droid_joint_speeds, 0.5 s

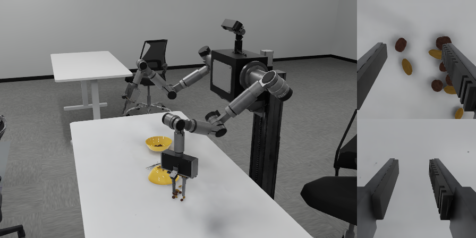R joints 145 -76 -89 -82 12 113 -3, 547 -388 153, 42 0 -91, -1 -100 0, 24. L joints -132 -109 69 -77 30 111 -20, 482 414 45, 1 1 -100, 59 -81 0, 43. Camera 940 1680 869, -32 -88 -34, -94 34 0

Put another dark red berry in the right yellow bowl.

[0.00, 0.00, 0.00, 0.00, 0.00, 0.00, 0.00, 0.73, 0.09, 0.01, -0.02, -0.05, -0.01, -0.06, 0.04, 0.76]
